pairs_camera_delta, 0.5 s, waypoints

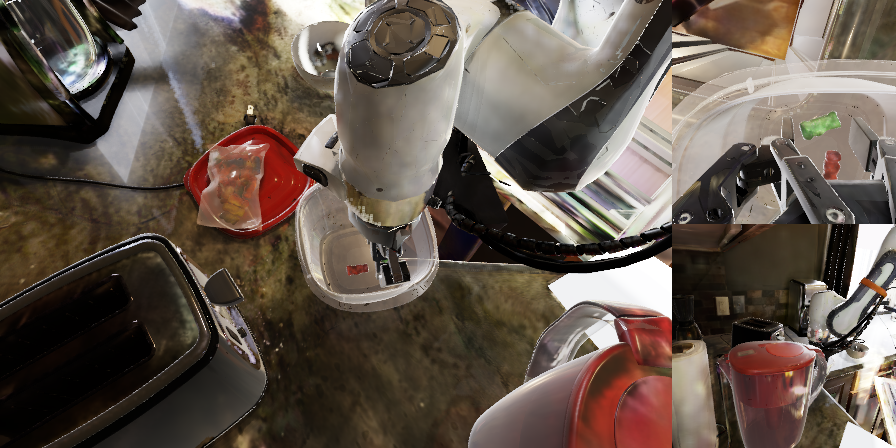R 56 40 582, 6 44 89, 19 87 -45, 46. Camera 554, 0 -45 -89

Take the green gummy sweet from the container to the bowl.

position x=+2 y=-3 z=+2 rotation rx=+0.5 ry=-0.8 rz=-0.3
